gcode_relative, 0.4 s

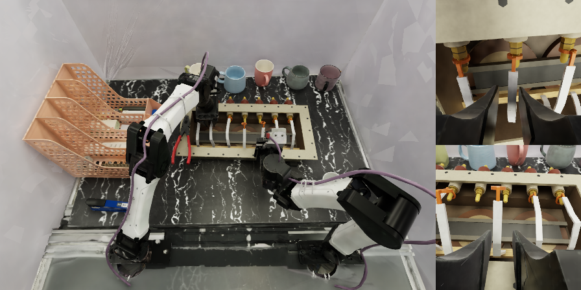R 347 -113 140, 100 -2 -6, -2 -100 1, 26. L 448 80 101, 31 -14 -94, -7 -99 13, 22. Camera -94 31 847, 51 2 -86, 1 -100 -2

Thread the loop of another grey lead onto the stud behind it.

T1 G91 G1 X6.6 Y-0.2 Z-1.1 A-0.2 B0.1 C0.1 S26.6
T2 G91 G1 X2.3 Y-0.9 Z-5.3 A0.0 B0.0 C0.2 S21.8
